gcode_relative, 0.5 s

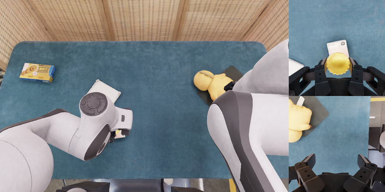R 327 -256 308, -1 -2 -100, -100 1 1, 85. L 309 117 84, 0 0 -100, -100 -1 0, 43. Camera 166 -19 854, 36 2 -93, 5 -100 0

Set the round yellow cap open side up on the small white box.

T2 G91 G1 X-1.1 Y0.1 Z-20.6 A0.0 B0.0 C0.0 S3.1
